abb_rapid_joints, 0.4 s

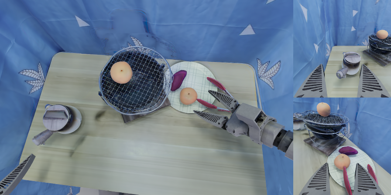R joints -69 -52 -3 -94 18 0 43, 477 -233 97, 51 64 -58, 83 -55 13, 88. L joints 130 -4 -27 -129 -20 -12 -24, 230 381 185, 90 0 -44, 0 -100 0, 118. Base. Camera 302 -57 679, 29 8 -95, 10 -99 -5
T_ROB_R: MoveAbsJ [-69.3,-51.7,-3.3,-93.7,18.4,0.3,43.2], vmax, fine, tool0;
T_ROB_R: g_MoveTo 87.6;
T_ROB_L: MoveAbsJ [129.6,-3.7,-27.2,-129.0,-20.0,-11.7,-23.7], vmax, fine, tool0;
T_ROB_L: g_MoveTo 118.1;
Set_base [0.0,0.0,0.0];

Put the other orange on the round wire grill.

T_ROB_R: MoveAbsJ [-64.9,-49.8,-5.6,-88.0,15.3,4.8,46.3], vmax, fine, tool0;
T_ROB_R: g_MoveTo 89.1;
T_ROB_L: g_MoveTo 119.9;
Set_base [-0.3,0.3,0.0];
